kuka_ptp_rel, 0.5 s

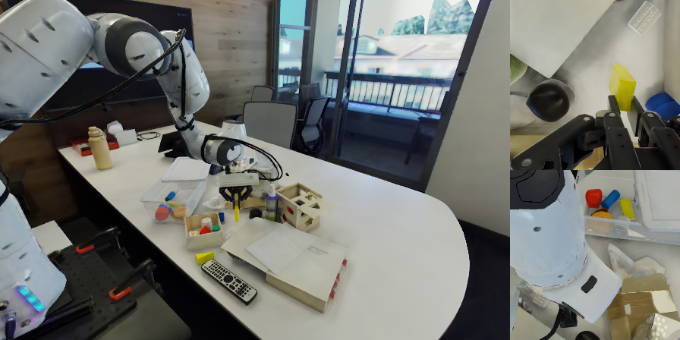R joints -11 50 10 -103 -15 153 -40, 631 -3 92, 0 1 -100, -74 68 0, 15. Camera 35 -595 647, 70 58 -43, 64 -77 -1

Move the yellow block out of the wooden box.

PTP_REL {A1 0.16, A2 2.06, A3 -0.28, A4 1.11, A5 -0.42, A6 0.92, A7 0.15}
GRIP(0.0)
